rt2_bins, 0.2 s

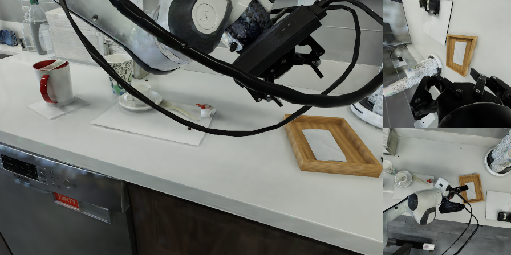R 713 -472 138, 38 -63 -68, -21 66 -72, 87. Camera 164 -461 348, 79 32 -52, 39 -92 2

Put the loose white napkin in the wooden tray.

0 128 128 128 128 128 128 1
